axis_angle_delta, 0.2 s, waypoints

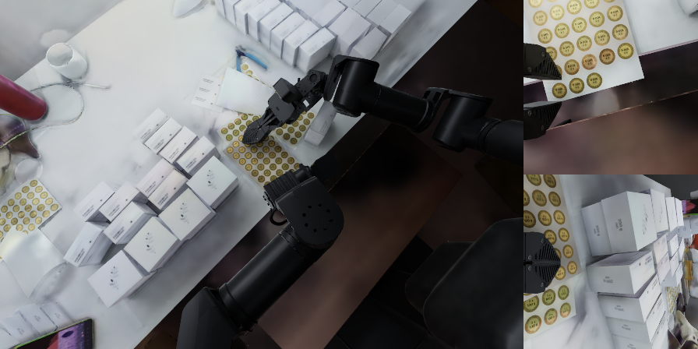R 557 51 24, 18 83 -52, 97 -25 -5, 0. L 344 102 36, 0 0 -100, -97 24 0, 27. Camera 341 207 763, 15 -15 -98, -70 -71 0

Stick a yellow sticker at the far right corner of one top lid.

right position: -0.1 -0.3 -0.6; rotation: -0.61 0.42 -0.67 1.0
left position: 0.0 0.0 -2.0; rotation: -0.89 0.04 0.46 1.2; gripper: 2.7
